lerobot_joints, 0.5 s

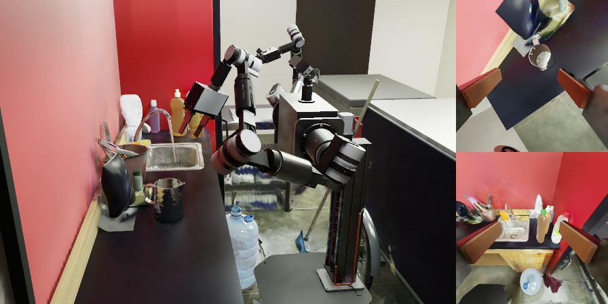R joints 140 32 -47 -115 127 93 43, 173 -534 415, 93 2 -36, 2 -100 -1, 74. L joints -27 70 -33 -94 -89 123 -26, 497 350 329, 49 2 -87, -63 -68 -37, 74. Camera 512 1775 774, -9 -93 -34, -99 10 0
{"right_j1.pos": 140.2, "right_j2.pos": 32.3, "right_j3.pos": -47.4, "right_j4.pos": -114.9, "right_j5.pos": 126.8, "right_j6.pos": 92.9, "right_j7.pos": 43.5, "right_grip.pos": 100, "left_j1.pos": -26.8, "left_j2.pos": 70.2, "left_j3.pos": -32.8, "left_j4.pos": -93.7, "left_j5.pos": -89.2, "left_j6.pos": 122.9, "left_j7.pos": -25.9, "left_grip.pos": 100}

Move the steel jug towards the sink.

{"right_j1.pos": 140.2, "right_j2.pos": 32.3, "right_j3.pos": -47.4, "right_j4.pos": -114.9, "right_j5.pos": 126.8, "right_j6.pos": 92.9, "right_j7.pos": 43.5, "right_grip.pos": 100, "left_j1.pos": -29.4, "left_j2.pos": 72.5, "left_j3.pos": -6.1, "left_j4.pos": -79.1, "left_j5.pos": -109.6, "left_j6.pos": 108.6, "left_j7.pos": -18.5, "left_grip.pos": 100}
